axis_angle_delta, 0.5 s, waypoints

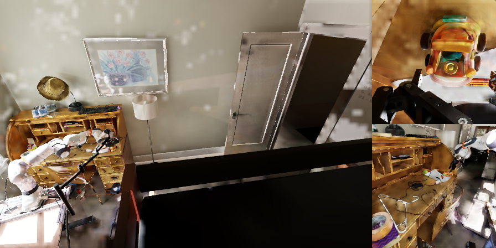R 495 -675 78, 45 2 -89, -33 93 -14, 84. Camera -1436 -919 1466, 79 -31 -53, -37 -93 0

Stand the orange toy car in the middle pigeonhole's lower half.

position: 1.9 0.7 -2.3; rotation: -0.55 0.80 0.24 7.4; gripper: 8.4
